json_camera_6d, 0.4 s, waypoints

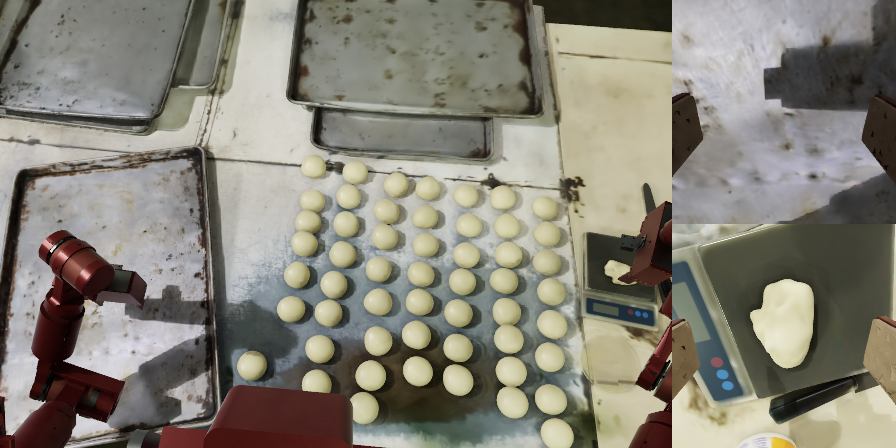R 607 78 1106, 1 39 92, 42 -84 35, 74. L -439 157 1094, -2 42 91, 99 10 -2, 74. Camera 1114, 2 -46 -89
{"right": {"position": [0.607, 0.078, 1.106], "rotation": [-0.909, -0.382, 0.166, 0.416, -0.840, 0.348], "gripper": 0.074}, "left": {"position": [-0.439, 0.157, 1.094], "rotation": [0.100, -0.901, 0.423, 0.995, 0.100, -0.022], "gripper": 0.074}}

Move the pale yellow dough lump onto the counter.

{"right": {"position": [0.615, 0.077, 1.107], "rotation": [-0.920, -0.356, 0.163, 0.391, -0.848, 0.357], "gripper": 0.074}, "left": {"position": [-0.439, 0.157, 1.094], "rotation": [0.100, -0.901, 0.423, 0.995, 0.100, -0.022], "gripper": 0.074}}
